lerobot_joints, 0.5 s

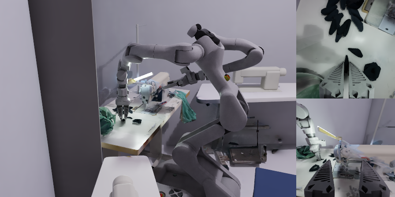R joints -142 3 9 -160 6 1 7, 282 -259 210, 93 1 -37, 2 -100 1, 119. L joints -43 5 123 -66 -87 60 -18, 508 26 16, 0 0 -100, -92 -39 0, 17. Camera -327 1667 840, 34 -87 -34, -93 -37 0
{"right_j1.pos": -142.1, "right_j2.pos": 3.3, "right_j3.pos": 8.7, "right_j4.pos": -159.6, "right_j5.pos": 6.3, "right_j6.pos": 0.7, "right_j7.pos": 7.2, "right_grip.pos": 99, "left_j1.pos": -43.0, "left_j2.pos": 5.0, "left_j3.pos": 123.5, "left_j4.pos": -66.4, "left_j5.pos": -87.1, "left_j6.pos": 59.5, "left_j7.pos": -17.8, "left_grip.pos": 14}

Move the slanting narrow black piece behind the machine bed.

{"right_j1.pos": -142.1, "right_j2.pos": 3.3, "right_j3.pos": 8.7, "right_j4.pos": -159.6, "right_j5.pos": 6.3, "right_j6.pos": 0.7, "right_j7.pos": 7.2, "right_grip.pos": 99, "left_j1.pos": -45.6, "left_j2.pos": 5.5, "left_j3.pos": 120.4, "left_j4.pos": -68.2, "left_j5.pos": -89.5, "left_j6.pos": 60.3, "left_j7.pos": -16.1, "left_grip.pos": 13}
